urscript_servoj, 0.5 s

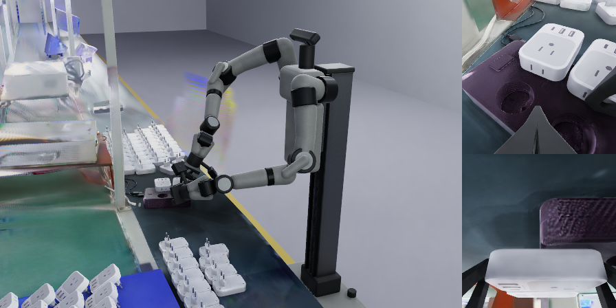R joints -67 20 -93 -85 -51 7 -56, 490 -25 55, 46 -12 -88, 25 97 0, 89. L joints -8 22 -13 -88 3 7 -58, 547 54 52, 33 -86 -40, -93 -36 0, 0. Camera 921 1695 819, -32 -88 -34, -94 35 0
servoj([-1.1772, 0.3435, -1.6238, -1.4802, -0.8814, 0.1166, -0.9819]) # right
rq_move(2) # right
servoj([-0.1436, 0.3839, -0.2223, -1.5289, 0.0569, 0.1183, -1.0185]) # left
rq_move(255) # left

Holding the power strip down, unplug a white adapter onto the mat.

servoj([-1.1781, 0.3410, -1.6094, -1.4680, -0.8745, 0.0985, -0.9795]) # right
rq_move(139) # right
servoj([-0.1394, 0.3804, -0.2270, -1.5142, 0.0495, 0.1117, -1.0072]) # left
